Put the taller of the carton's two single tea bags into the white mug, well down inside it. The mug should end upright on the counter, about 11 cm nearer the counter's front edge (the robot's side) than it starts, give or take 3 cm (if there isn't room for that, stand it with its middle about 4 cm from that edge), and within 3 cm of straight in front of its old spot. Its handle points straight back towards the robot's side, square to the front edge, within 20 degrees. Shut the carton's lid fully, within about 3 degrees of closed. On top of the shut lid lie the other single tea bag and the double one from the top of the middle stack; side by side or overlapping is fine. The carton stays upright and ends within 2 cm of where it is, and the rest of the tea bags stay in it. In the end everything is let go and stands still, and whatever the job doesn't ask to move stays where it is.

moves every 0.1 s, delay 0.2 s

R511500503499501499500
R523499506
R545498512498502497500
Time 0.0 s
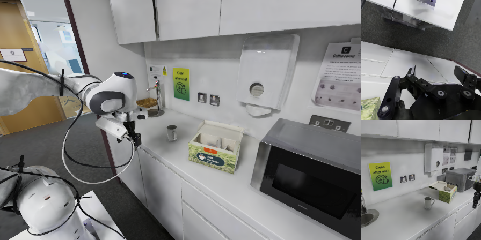C525 R432604402482597513414478546088e368524302

R565498516496503496500
R581498519495503495500
R590499522494503495500
R595500523493503495500
R596500524492502495500
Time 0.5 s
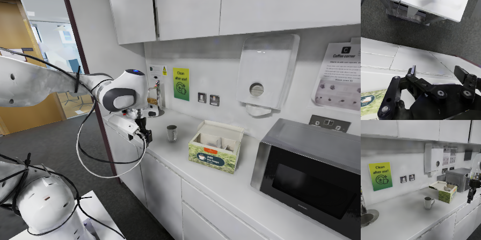C525 R447603406487598513415482550088e375519311

R596500524492502495500
R596500525493502494500
R596499524493502494500
R596499524493502494500
R596498523493502494500
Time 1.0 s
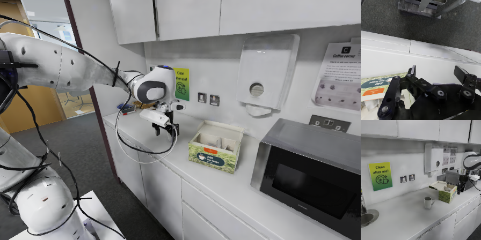C525 R482602415494600507418491556088e395515335

R596498523493502494500
R595498522492502495500
R594498522492502495500
R593498522492502496500
R591499522492502496500
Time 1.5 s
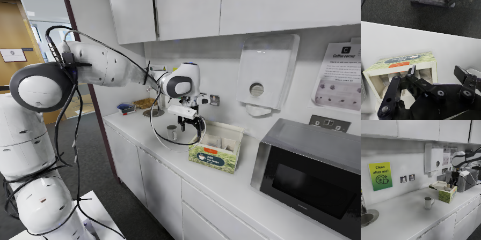C525 R511602423502600503420500560088e412520354

R579499519493502497500
R568500517494501497500
R548500513496500498500
R533499509497500499500
R518498506
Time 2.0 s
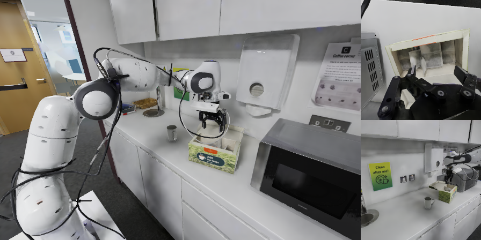C525 R539601429508600495423509563088e430534369

R510496503
R505497501
R503497499
R502499498
R502500497
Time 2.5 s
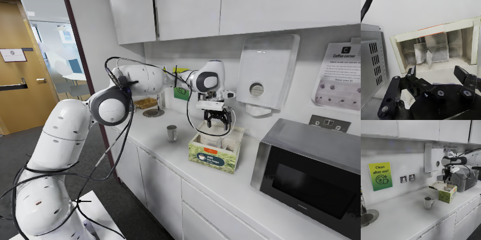C525 R545601432509599493423511563088e436541373

R502501498
hold
hold
hold
hold
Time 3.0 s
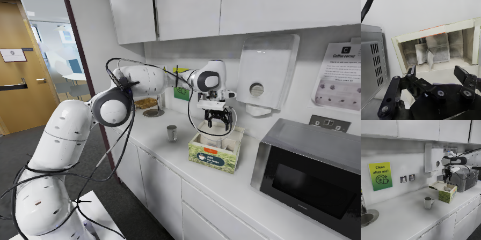C525 R545601431508599493424511563088e437542373

hold
hold
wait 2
R502512501498501498476
R504526503496503496476
R507538504494504493460
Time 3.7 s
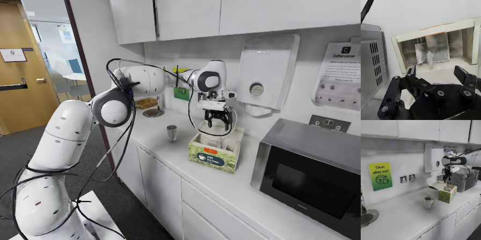C525 R545601431508599493423511563087e438542374

R508546505493506491467
R507543502493505492478
R505537498495504494488
R505529494497503495500
R506524492498502496500
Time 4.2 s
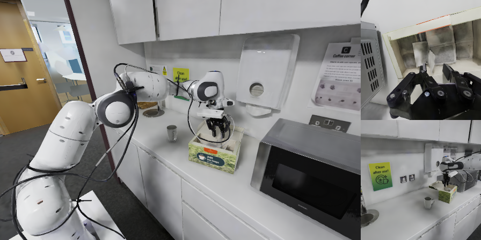C525 R547616434512599488425517565042e438545377

R504515492498502496460
R502508495498502496460
R501503497499502496461
R500501498499502496472
R500501497499502497482
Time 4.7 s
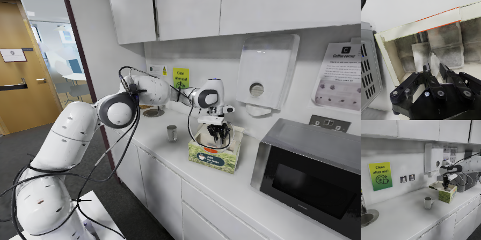C525 R549622432512598487426518565024e438546378

R499501497498502497493
R498501497498501497500
R497500499
R496499499
R496499499
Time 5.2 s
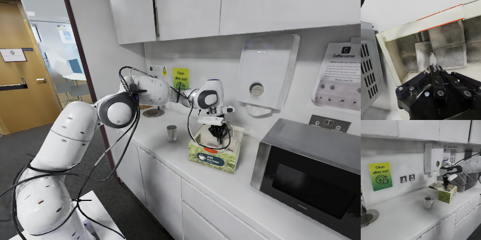C525 R550622432515598486428521566001e438546378

R497499499
hold
hold
hold
hold
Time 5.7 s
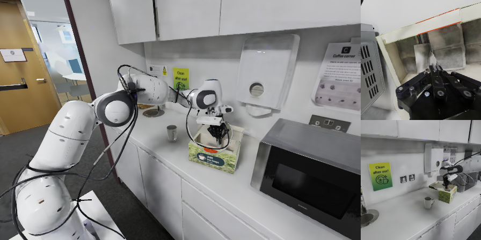C525 R549622431515598485428521566001e437545377

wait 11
R500486500502499502499
R498472500504498504499
R495456499506497507499
R491445498507496510499
R486445501509495511499
R483450505509494511499
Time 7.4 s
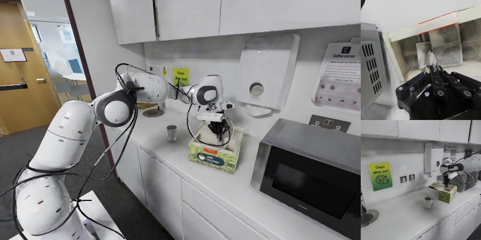C525 R548612431513598488427518566001e437544376

R475465515507488510499
R468478523504481508499
R453491536502473507499
R440498545501468506499
R429501548501464505499
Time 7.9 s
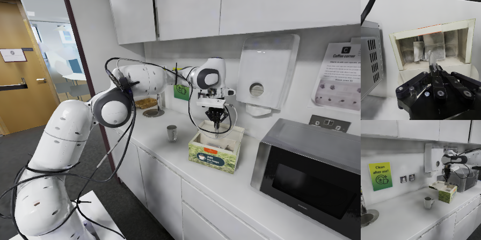C525 R542598435507600496419508557001e437541373

R424502547500463504499
R424501543500462503499
R426501541499461503499
R428502539499461502499
R431503539500461502499
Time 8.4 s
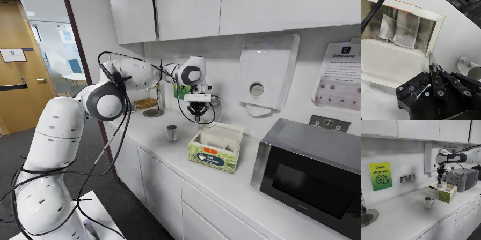C525 R515597459502600500401502512001e428536376

R438505536500464502499
R445507532500466502499
R452512530500476501499
R456516530500485500499
R465517524499492500499
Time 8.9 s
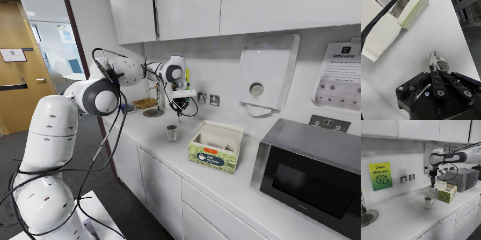C525 R490597476500600500405500470001e420534378

R473518520499496500499
R487514511
R497511504
R503508500
R504506499
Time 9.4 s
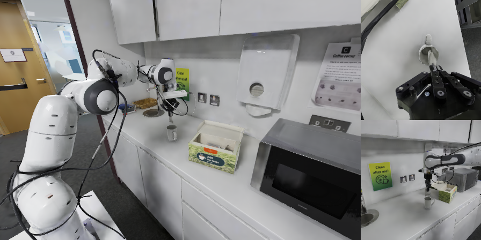C525 R479601484499600500407499463001e417534381

R504506499
R504506499
R504505498
R503504499
R501502499
hold
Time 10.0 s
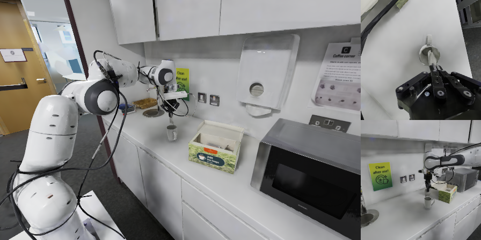C525 R480603484500600500407500463001e418535381

hold
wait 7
R499509499
R500518499
R500527498
R500532498
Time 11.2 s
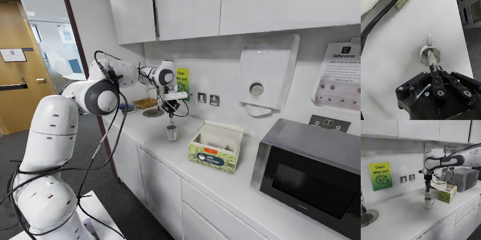C525 R480604484500600500407500464001e418535381

R500534498
R500535498
R500535499
R500535499
R500532500
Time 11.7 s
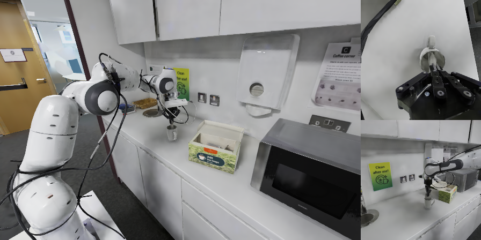C525 R480617483500600500407500464001e418535382

R500529500
R501519501500500500521
R501511501500500500521
R501504501500500500520
R501501501501500500510
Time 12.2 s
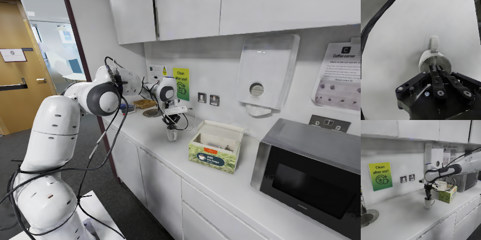C525 R480626483500600500407500464008e418536382

hold
hold
hold
hold
hold
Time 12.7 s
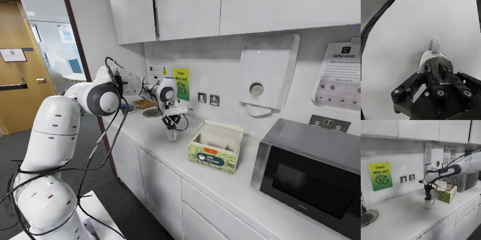C525 R480626483500600500407500464023e418536382

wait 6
R500490500
R500480500
R500472500500499500531
R500466499499499500531
R499467498498499501540
R499470498498499501540
R500480499498499501540
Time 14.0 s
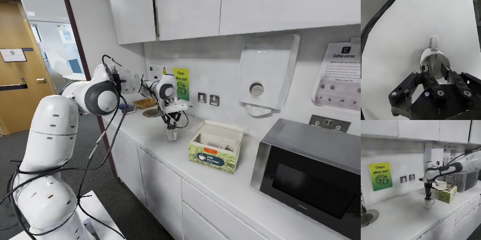C525 R480620484501600502407501464040e418535381

R500489499498499501534
R500495499498499501524
R500497499498499501514
R500497499
R500497499
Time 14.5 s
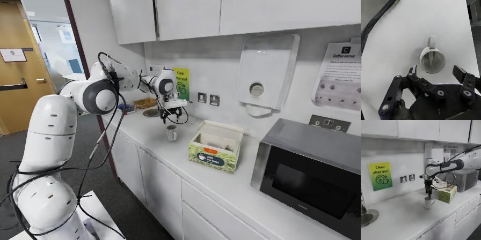C525 R480615483501600502407501464086e417534380

R501498500
R502499501
R502501502
R502502502
R502502502
